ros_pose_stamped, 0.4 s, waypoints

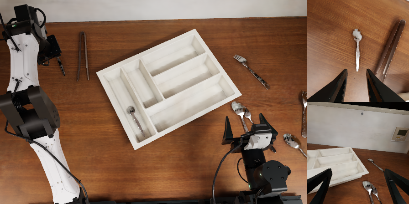R 243 -238 196, 100 4 -8, 4 -99 10, 94. L 539 387 96, 30 6 -95, 38 -92 6, 35. Camera 27 35 894, 37 -2 -93, -3 -100 0
right_pose: {position: {x: 0.2429, y: -0.2379, z: 0.1958}, orientation: {x: 0.733, y: 0.052, z: 0.678, w: 0.023}}
right_gripper: {position: 0.0938}
left_pose: {position: {x: 0.5392, y: 0.3868, z: 0.0957}, orientation: {x: -0.968, y: -0.197, z: -0.156, w: 0.000}}
left_gripper: {position: 0.0348}

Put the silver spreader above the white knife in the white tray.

left_pose: {position: {x: 0.5666, y: 0.3961, z: 0.0166}, orientation: {x: -0.967, y: -0.209, z: -0.147, w: 0.017}}
left_gripper: {position: 0.0361}
